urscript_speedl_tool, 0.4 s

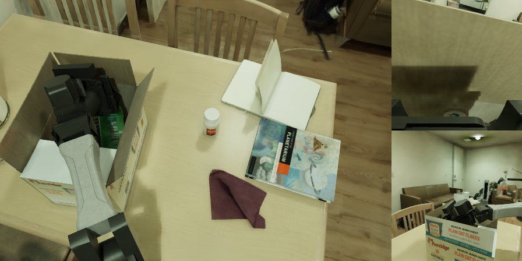R -236 667 511, 18 38 91, 98 -18 -12, 46. Camera 814, 0 85 52, 100 0 0

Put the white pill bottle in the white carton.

speedl(in_tool([0.103, 0.022, -0.069, -0.02, 0.18, 0.21]), a=5)
rq_move(99)
